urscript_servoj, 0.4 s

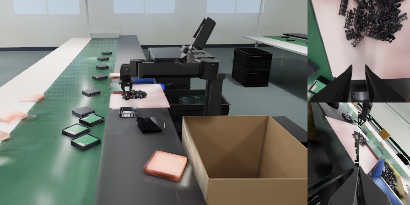R joints -43 137 108 -125 -20 -4 -54, 97 -418 140, 76 53 -39, 65 -53 55, 2. L joints 93 -9 -102 71 91 -32 -69, 472 -55 77, -2 -17 -98, -100 6 1, 31. Camera 475 1723 650, -10 -93 -34, -99 10 0
servoj([-0.7462, 2.3961, 1.8781, -2.1785, -0.3551, -0.0755, -0.9439]) # right
rq_move(250) # right
servoj([1.6226, -0.1510, -1.7841, 1.2416, 1.5954, -0.5513, -1.1982]) # left
rq_move(176) # left

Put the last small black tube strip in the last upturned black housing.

servoj([-0.7478, 2.4090, 1.8751, -2.1824, -0.3560, -0.0792, -0.9408]) # right
rq_move(255) # right
servoj([1.6043, -0.0366, -1.7839, 1.0445, 1.5237, -0.8466, -1.1561]) # left
rq_move(174) # left
